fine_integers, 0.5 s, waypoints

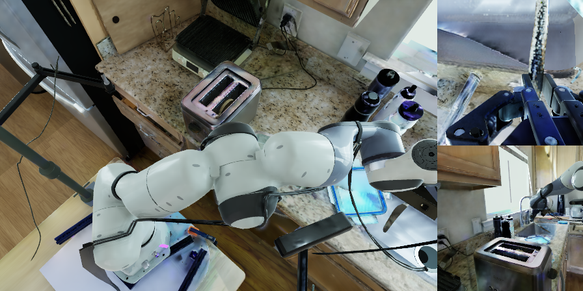R 662 -595 166, 44 -35 -83, 19 94 -29, 16. Camera 40 -292 984, 34 29 -90, 64 -77 -1
66245,-59495,16553,1579,26075,-4600,1628

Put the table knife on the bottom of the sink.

69415,-61735,8078,1246,24674,-4172,0
